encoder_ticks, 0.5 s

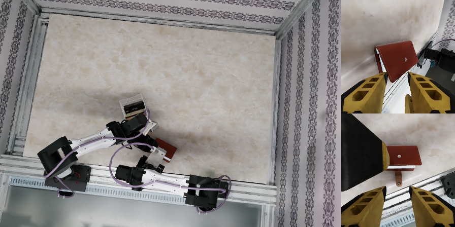R joints 84 91 60 -66 20 108, 78 -74 81, 34 -15 -93, -37 -93 1, 44. L joints -51 101 55 -16 37 -40, 147 -58 59, -26 -64 -72, -27 -67 69, 38. Camera 55 -150 1451, 18 2 -98, 11 -99 0
3005,3086,2728,1303,2279,3272,44,1469,3202,2674,1863,2468,1589,38

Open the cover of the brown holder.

3005,3085,2730,1297,2276,3272,45,1468,3204,2681,1847,2469,1585,38
